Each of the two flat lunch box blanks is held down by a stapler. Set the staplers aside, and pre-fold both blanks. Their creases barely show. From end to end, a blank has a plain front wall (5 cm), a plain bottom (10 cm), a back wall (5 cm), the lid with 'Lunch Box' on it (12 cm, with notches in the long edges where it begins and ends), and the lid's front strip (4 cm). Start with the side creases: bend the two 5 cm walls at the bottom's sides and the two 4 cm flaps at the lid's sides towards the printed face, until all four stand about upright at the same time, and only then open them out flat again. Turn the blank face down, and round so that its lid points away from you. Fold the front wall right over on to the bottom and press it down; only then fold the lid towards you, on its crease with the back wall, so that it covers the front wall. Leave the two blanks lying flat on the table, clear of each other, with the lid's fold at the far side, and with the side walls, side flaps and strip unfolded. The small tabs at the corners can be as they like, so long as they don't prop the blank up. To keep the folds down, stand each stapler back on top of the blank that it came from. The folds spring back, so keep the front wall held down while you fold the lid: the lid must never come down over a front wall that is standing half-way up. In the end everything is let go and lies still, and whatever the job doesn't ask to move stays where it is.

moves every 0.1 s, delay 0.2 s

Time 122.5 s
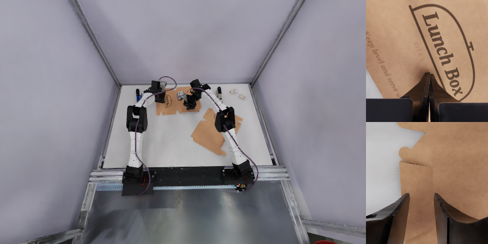C561 R505728408438578503493491599034 L461735429525579556596488473000

R501510496497500499500 L499525488493499502500
R500510496 L499525488493499502500
R500510496 L499524488493499502500
R500509497 L499524488493499502500
R500507498 L498525488493499502500
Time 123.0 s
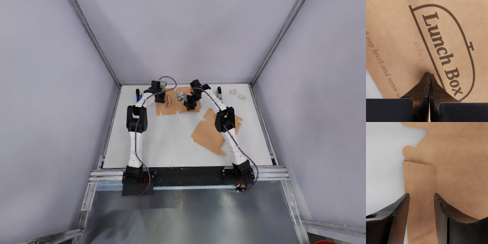C561 R506729407439579501493493600034 L461735429525579556596488473000

R500504499 L498525488493499502500
L498525488493499502500
L499524488493499502500
R499497501 L499524488493499502500
R499496502 L499524488493499502500
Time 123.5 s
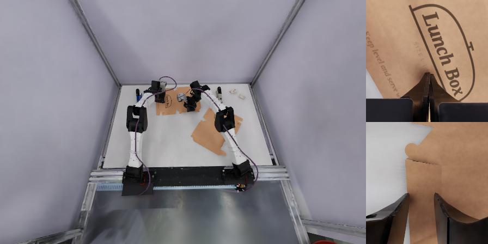C561 R506732406440580499493496600034 L461735429525579556596488473000

R499496502 L499524488493499502500
R499497502501500501522 L499525488493499502500
R499497502501500501522 L499524488493499502500
R498497502501500501516 L498525488493499502500
R498497501 L498524488493499502500
R498497501 L498525488493499502500
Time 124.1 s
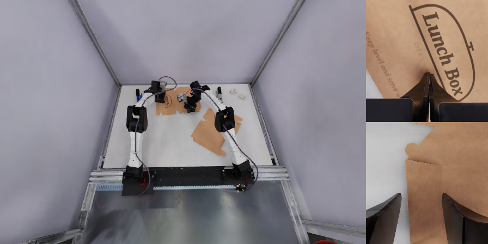C561 R506732406440580499493496600055 L461735429525579556596488473000

R499497502 L499524488493499502500
R499497502 L499525488493499502500
R499497501500500501520 L499524488493499502500
R499497501500500501520 L499524488493499502500
R499500501501500501515 L499524488493499502500
R499503501 L499524488493499502500
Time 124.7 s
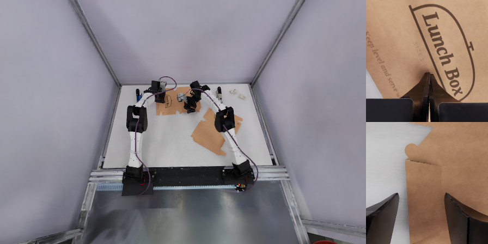C561 R506732406439579499493496600068 L461735429525579556596488473000

R499506501 L498524488493499502500
R500507500 L498525488493499502500
R500505501 L498525488493499502500
R500505501 L499524488493499502500
L499525488493499502500
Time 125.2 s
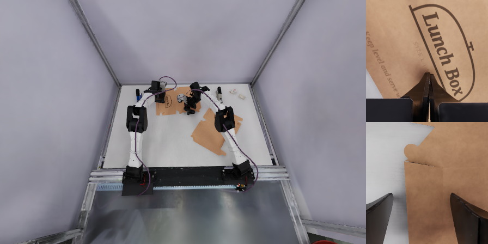C561 R506734406439579499493496600075 L461735429525579556596488473000

L499524488493499502500
R501499502 L499524488493499502500
R501499501 L499525488493499502500
R501499501 L499524488493499502500
L498524488493499502500
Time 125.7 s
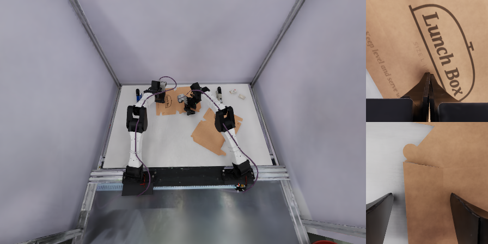C561 R506735407438578499494497600076 L461735429525579556596488473000

R502500501 L498525488493499502500
L498525488493499502500
L499524488493499502500
R502500501 L499524488493499502500
R501498501501498499482 L499524488493499502500
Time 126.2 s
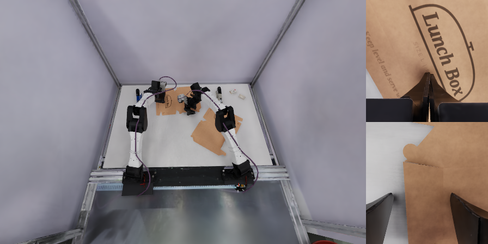C561 R506735407437578499494496600076 L461735429525579556596488473000

R500495501502496500482 L499525488493499502500
R500494503502496501477 L499524488493499502500
R499493504501497501489 L498525488493499502500
R498488506500498502486 L498525488493499502500
R498486507498498502493 L498524488493499502500
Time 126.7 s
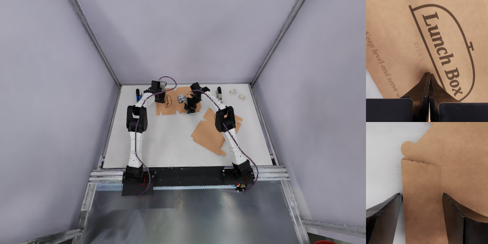C561 R506735408439579501492493599052 L461735429525579556596488473000

R499491508499499501487 L499525488493499502500
R501498505498499500491 L499524487493499502500
R508510498495499499484 L498513489493499502500
R511513500495499499490 L498501491493499502500
R513517498495499500487 L498492493493499502500
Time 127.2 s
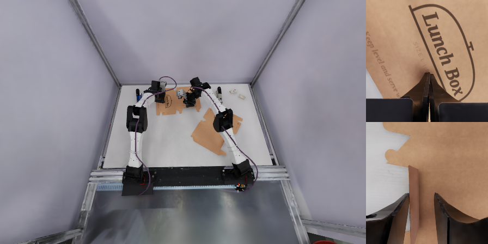C561 R504725414436577507491484598033 L461735429525579556596488473000

R512517496494499501493 L498485494494499501500
R512516495494500502495 L498480495496499501500
R508514494495500502500 L499480497
R501496498499499504482 L500475502
R496479506504499506482 L501471507504499500500
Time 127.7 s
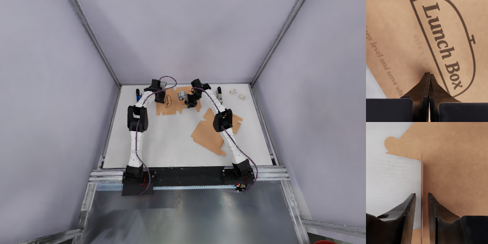C561 R508733412439580502490490599018 L460735427524584549596488474000

R495483505503499506490 L501468511505499500500
R496484503502499505500 L502466514507500499500
R496484502501499505500 L502463516508500499500
R496484501501499505500 L502460517510500498500
R496485501501499505499 L503457519511500498500
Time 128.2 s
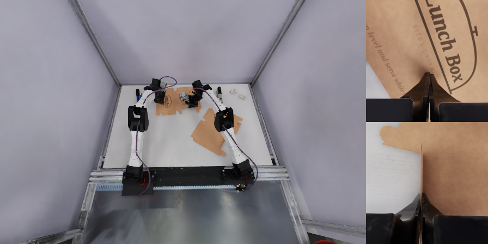C561 R509734413439579502490490599002 L460735424522588543596488475000

R496488499500499504499 L503460519511500498500
R497492499500499503499 L503462519511500498500
R498496499 L502465518511500498500
L502468517511500498500
L502468518511500498500
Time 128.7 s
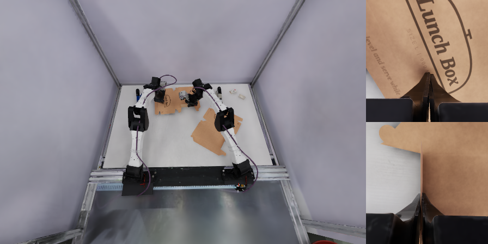C561 R508730413436577503490488599002 L460732425522588542596488475000

L503468518511500498500
L503469518511500498500
R501502499 L502473515510500498500
R502502499 L502478511508500499500
R501502499 L501481508506500499500
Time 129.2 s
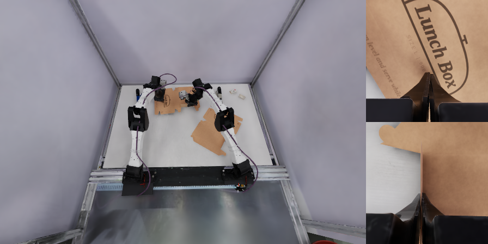C561 R507730413435576503489488599002 L460730426523586545596488475000

R501502499 L501483505505500499500
R501502499 L500484503504500499500
R501502500 L500488502
R501502500 L500496499
R501502500 L500505497
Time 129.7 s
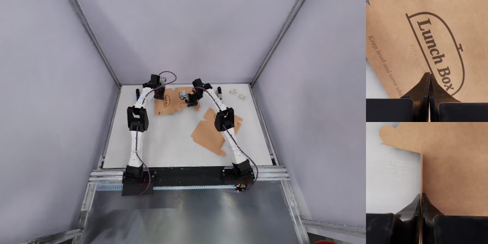C561 R507730413435576502489488599002 L460725429523583551596489474000

R501502500 L500512495496500500500
R501502500 L500513495496500501500
R501502500 L500512495496500500500
R501502500 L500512495496500500500
R501502500 L500511496496500500500
R501502500 L500511496497500500500
L501510497497500500500
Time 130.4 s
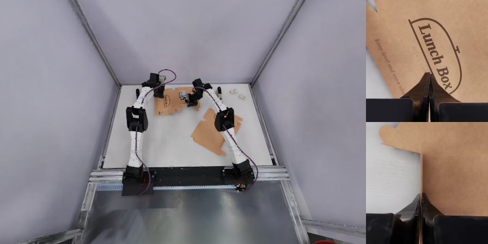C561 R508730413435576502489488599002 L460722430524581553596489474000

R501502500 L501509498
L501507499
L501506500
L501503500
hold
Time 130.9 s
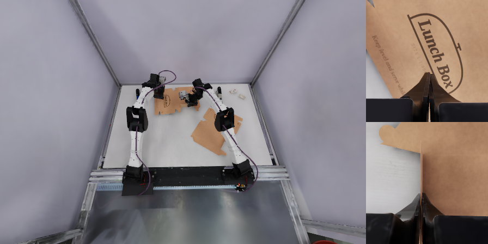C561 R508730413435576502489488599002 L460724429523583551596489474000

L501498501
L501497501
L501497501
R499497496500502500499 L491495490500497500514
R497492492 L481494478500494499507
R495486491502503500499 L474491469500491499507
R487479489506507501499 L468473471504489499500
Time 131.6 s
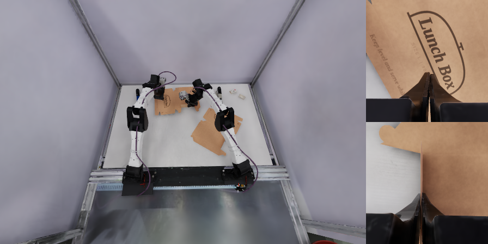C561 R508731411436577501489490599002 L460728427523585548596488475005

R480480483507510502499 L469457482510488499505
R472484476507511502499 L470457484511489499505
R465484478508512503499 L470465480509489500508
R464487481508513503499 L468474476507488500505
R469491481507515503499 L468479474505488501500
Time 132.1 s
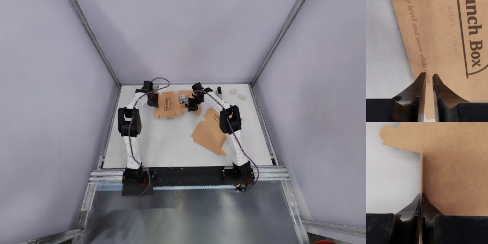C561 R509729401438579503496493600002 L450728412520587544598485486010

R470491481506516502499 L467479473505488501506
R470490481506516503499 L467477474506488501505
R469489482506516503499 L467477473506488501500
R468491480506517503499 L466478472505488502506
R467493480505518503499 L466479472505488502505
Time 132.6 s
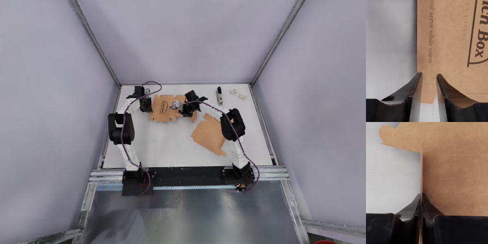C561 R498727387440579514509489599002 L438724398515588546599483500019

R467494481504519503499 L467482471504489502500
R466494481504519503499 L467484469503489502505
R467494481504520503499 L467485468503489502505
R469494480504520503499 L468486468502489502500
R468494479503520504499 L469487465501489501506
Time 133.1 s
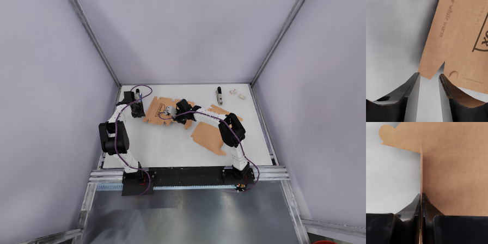C561 R488727375444579524524487596002 L426720385509587548598483513027

R468494479503520504499 L469488464500489501506
R469495480503520504499 L471490461499490500500
R468496480503521504499 L472491459499490500505
R466497480502522505499 L473492459498491500505
R464498482502522505499 L475492459498492500500
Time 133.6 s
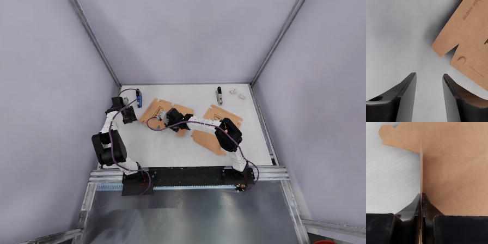C561 R479727364449580532538487592002 L414717374502587549595483527034

R462500483501523505499 L475493459498493500506
R464507481500523503499 L475494458498494499505
R468514479499522501499 L476495458497494499500
R470516475498524501499 L486496469498497500500
R470514474498525502499 L497499481
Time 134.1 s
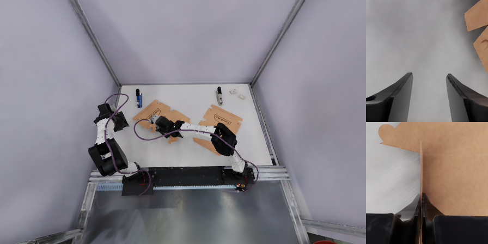C561 R465724353453577543557490581002 L401714359495588548589482543044

R477512481498522502499 L505500490499503500500
R481511483498522503499 L506500494499504500500
R486512486498522503499 L505500495499503500500
R486512487499522502499 L505500495499503500500
R489513490500517501499 L504500496
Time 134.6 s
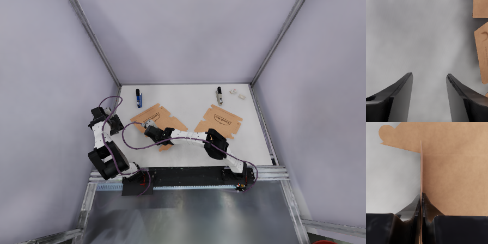C561 R456725343458578547571496570002 L397713354494588546587482546044

R490513491501515501499 L503499497
R493513493501513500499 L502499498
R492512495502513500499
R491512494502511500499
R492513493502510500499
